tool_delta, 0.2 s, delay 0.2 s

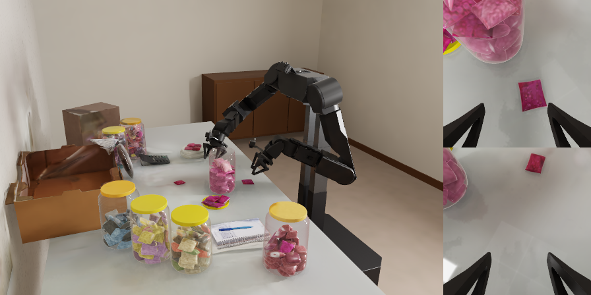R -54 736 1861, -35 78 -52, -83 0 56, 65. L 148 727 1697, -65 76 -1, 1 2 100, 73. Camera 809, 0 34 94, 100 0 0

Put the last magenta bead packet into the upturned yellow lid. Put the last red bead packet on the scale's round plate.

R608526579483492523502 L492519520497498499501
